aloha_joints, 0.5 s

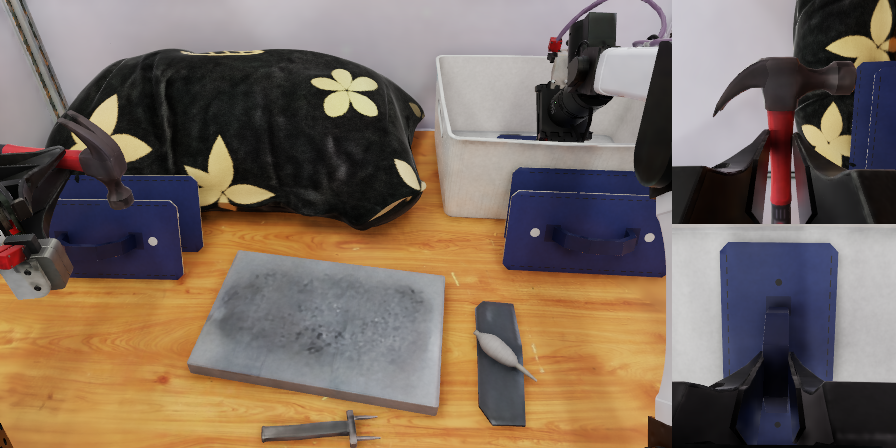R joints -5 139 117 -25 -2 -2, 606 -356 54, 67 -2 -74, -4 -100 -1, 20. L joints 31 47 14 32 72 90, 283 298 236, 75 -66 -1, -2 -1 -100, 22. Camera -155 -23 549, 75 4 -67, 3 -100 -2
[0.541, 0.825, 0.252, 0.551, 1.262, 1.578, 0.25, -0.093, 2.433, 2.043, -0.436, -0.041, -0.044, 0.22]

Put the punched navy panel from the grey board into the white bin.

[0.541, 0.825, 0.252, 0.551, 1.262, 1.578, 0.00, -0.089, 2.437, 2.035, -0.425, -0.029, -0.046, 0.00]
